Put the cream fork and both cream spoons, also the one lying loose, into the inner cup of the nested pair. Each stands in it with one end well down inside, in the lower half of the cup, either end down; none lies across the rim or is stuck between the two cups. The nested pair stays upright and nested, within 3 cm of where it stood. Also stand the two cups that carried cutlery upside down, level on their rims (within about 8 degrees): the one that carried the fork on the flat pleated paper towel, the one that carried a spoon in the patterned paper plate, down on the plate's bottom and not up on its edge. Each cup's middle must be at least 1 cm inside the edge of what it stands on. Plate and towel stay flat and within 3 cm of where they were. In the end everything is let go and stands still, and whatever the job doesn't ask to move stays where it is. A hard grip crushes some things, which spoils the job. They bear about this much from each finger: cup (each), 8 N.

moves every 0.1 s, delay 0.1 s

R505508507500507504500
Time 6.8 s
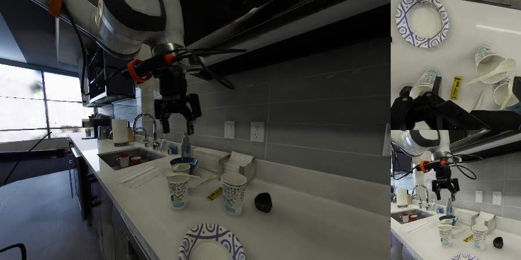C506 R489512341508599507415503553088e393439257

R510517515500514507500
R515524522499520510460
R521527528499523512460
R525527530499525512460
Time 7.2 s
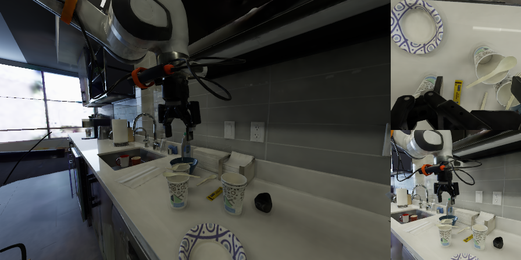C506 R490517343503600505422499563081e397437261

R527527531498526512460
R527526531497526512463
R526525531497526512472
R524525530496526512481
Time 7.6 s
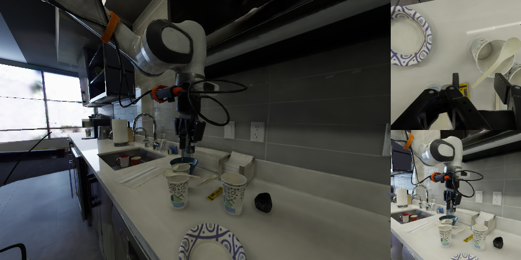C506 R495526351493600504440493580045e408436273

R523525528495526513490
R521525526494525513500
R520525525493525514500
R515517518495518510500
